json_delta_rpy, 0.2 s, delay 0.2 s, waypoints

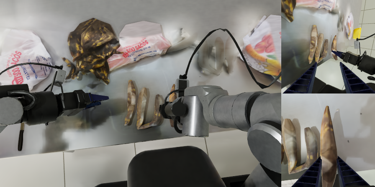R 284 -115 52, 24 5 -97, -20 -98 -10, 33. L 332 125 166, 19 -80 -57, 5 -57 82, 56. Camera 142 23 934, 25 -3 -97, -12 -99 0

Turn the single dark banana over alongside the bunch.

{"right": {"position": {"x": -0.9, "y": -2.4, "z": -13.8}, "rotation": {"roll": -4.2, "pitch": 0.3, "yaw": -0.5}, "grip": 0.28}, "left": {"position": {"x": 0.0, "y": -0.5, "z": -0.6}, "rotation": {"roll": -0.1, "pitch": 0.1, "yaw": 0.1}}}
